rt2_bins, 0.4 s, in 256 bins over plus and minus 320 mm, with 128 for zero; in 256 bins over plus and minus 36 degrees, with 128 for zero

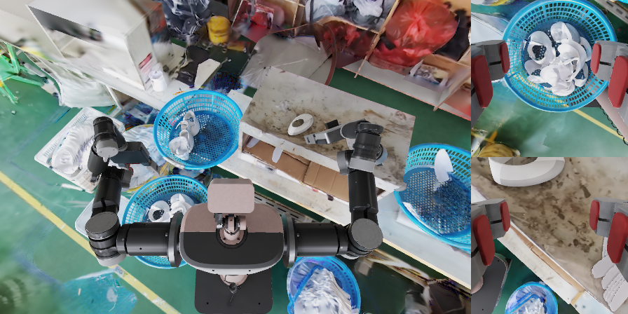R 444 -372 98, 52 -2 -86, 26 -95 18, 106. L 351 418 -93, 4 -1 -100, 0 -100 1, 106. Camera -165 -9 1028, 47 0 -88, 0 -100 0

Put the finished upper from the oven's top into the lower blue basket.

0 142 140 134 142 116 44 0 128 128 128 128 128 128 0
